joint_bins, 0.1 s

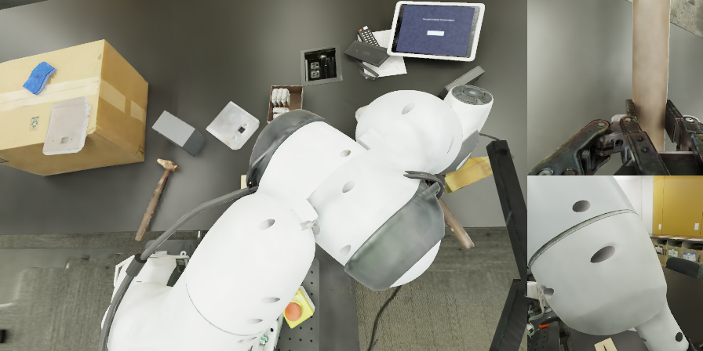R joints -43 56 -7 -93 -10 140 -65, 366 -498 71, -28 -2 -96, -42 90 10, 30. Camera 147 -203 954, 28 20 -94, 3 -98 -20

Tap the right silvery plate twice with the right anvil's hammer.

138 121 121 119 117 128 131 0
